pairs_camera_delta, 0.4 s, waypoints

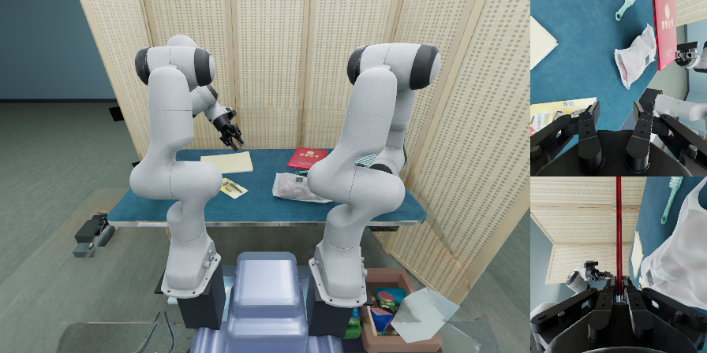R 251 -30 1122, -76 -31 57, 2 87 50, 9. L -132 -150 1220, 58 81 6, 57 -36 -74, 50. Camera 728, 0 -85 -53

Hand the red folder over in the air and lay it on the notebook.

R: position x=-126 y=-56 z=+66 rotation rx=+1.5 ry=-18.6 rz=-10.5 grip=-9 | L: position x=+12 y=-19 z=+13 rotation rx=-6.9 ry=-19.5 rz=-32.4
